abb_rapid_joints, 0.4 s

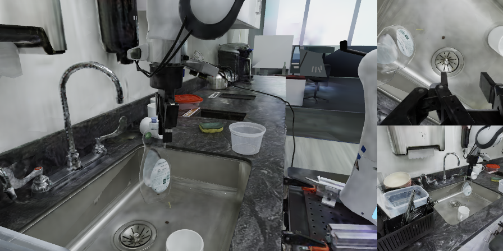R joints 15 1 1 -132 3 136 -24, 502 148 274, 4 4 -100, -60 80 1, 42. Camera 263 647 487, 32 -89 -33, -94 -34 0
MoveAbsJ [15.3,0.7,0.6,-132.3,2.9,135.9,-24.5], vmax, fine, tool0;
g_MoveTo 42.0;

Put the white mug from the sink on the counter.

MoveAbsJ [20.3,12.0,5.9,-135.5,1.5,147.4,-31.0], vmax, fine, tool0;
g_MoveTo 38.7;
